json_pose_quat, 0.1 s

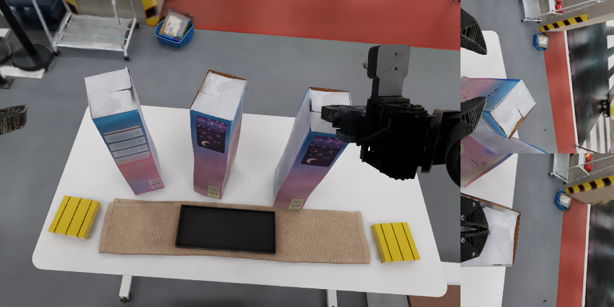R 568 -242 422, 74 5 -67, 6 -100 0, 0. L 495 351 502, 78 -27 -57, -32 -95 1, 59. Camera 156 2 937, 50 -5 -86, -1 -100 5
{"right": {"position": [0.568, -0.242, 0.422], "rotation": [0.013, -0.913, -0.028, -0.407], "gripper": 0.000}, "left": {"position": [0.495, 0.351, 0.502], "rotation": [0.078, 0.875, -0.143, 0.457], "gripper": 0.059}}

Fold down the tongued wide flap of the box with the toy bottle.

{"right": {"position": [0.568, -0.241, 0.422], "rotation": [0.014, -0.913, -0.028, -0.407]}, "left": {"position": [0.495, 0.351, 0.501], "rotation": [0.078, 0.874, -0.142, 0.458], "gripper": 0.060}}
